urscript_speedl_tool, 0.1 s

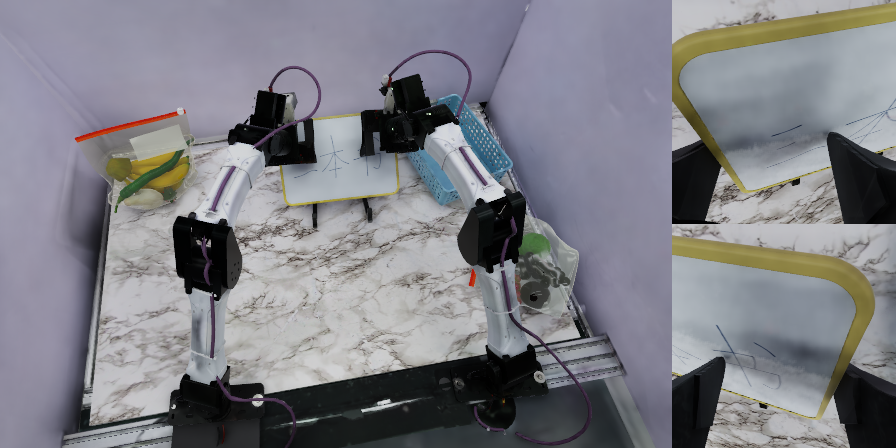R 99 825 662, -37 76 53, 92 25 29, 87. L -107 830 637, 26 76 59, 96 -25 -10, 87. Camera 971, -1 88 48, 100 1 0

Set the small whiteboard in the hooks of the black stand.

speedl(in_tool([-0.008, 0.018, 0.007, -0.05, -0.03, 0.03]), a=5) # right
rq_move(13) # right
speedl(in_tool([-0.002, -0.007, -0.002, 0.03, -0.01, 0.00]), a=5) # left
rq_move(11) # left
